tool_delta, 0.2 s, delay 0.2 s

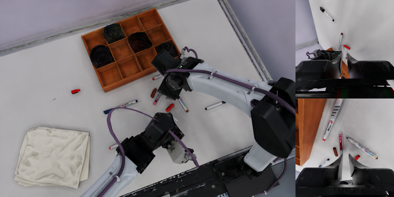R 68 724 225, -5 98 21, 89 14 -44, 21. L 75 677 120, 59 71 38, -47 69 -55, 15. Camera 755, 0 96 27, 100 0 0

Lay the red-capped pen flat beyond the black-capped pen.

R505490508505504503500 L500500500500500500485
